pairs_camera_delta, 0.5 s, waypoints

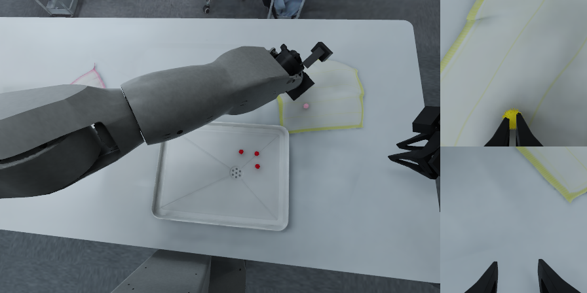R 413 13 400, -16 -1 99, 68 -73 10, 34. L 244 -202 557, 51 -16 84, 57 80 -20, 5. Camera 541, -7 -19 -98

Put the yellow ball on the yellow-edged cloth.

R: position x=+0 y=+0 z=+0 rotation rx=+0.1 ry=-0.1 rz=-0.1 grip=+1 | L: position x=+4 y=+1 z=-1 rotation rx=+0.3 ry=+0.4 rz=+0.2 grip=-5
